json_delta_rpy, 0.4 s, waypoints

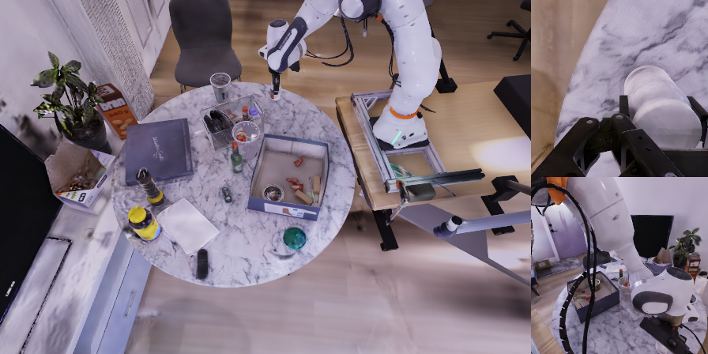R 433 -369 63, -1 0 -100, 10 99 -1, 53. Camera 639 800 1136, -7 -53 -85, -99 13 0

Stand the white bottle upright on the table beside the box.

{"arm": {"position": {"x": 1.7, "y": -2.3, "z": -3.1}, "rotation": {"roll": 0.2, "pitch": -0.4, "yaw": 0.2}, "grip": 0.15}}
